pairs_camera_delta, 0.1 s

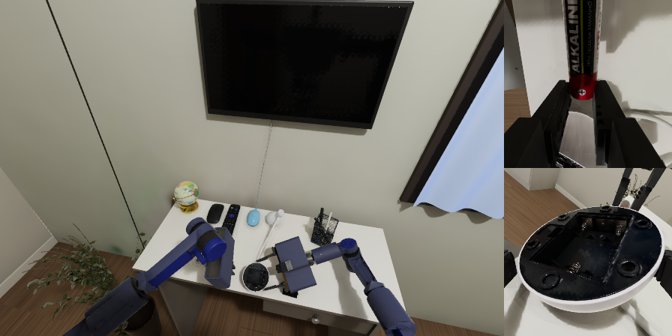R 40 343 777, -93 35 9, -29 -86 42, 80. L -66 332 781, 24 66 71, 5 -74 67, 13. Base. Camera 783, 1 -80 -60

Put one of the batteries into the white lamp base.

R: position x=+0 y=+0 z=+0 grip=-14 | L: position x=-1 y=-1 z=+0 rotation rx=+0.5 ry=+0.6 rz=+0.2 grip=-13 | base forward=+0 left=+0 turn_left=+0.0
